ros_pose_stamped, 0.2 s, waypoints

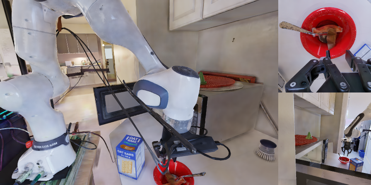R 454 -133 115, -2 20 -98, -100 -3 2, 38. Camera 301 -510 491, 13 95 -27, 99 -15 -4
pose: {position: {x: 0.4540, y: -0.1334, z: 0.1149}, orientation: {x: -0.715, y: 0.692, z: 0.077, w: 0.062}}
gripper: {position: 0.0381}

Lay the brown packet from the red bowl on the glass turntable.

pose: {position: {x: 0.4586, y: -0.1283, z: 0.1101}, orientation: {x: -0.718, y: 0.688, z: 0.076, w: 0.072}}
gripper: {position: 0.0384}
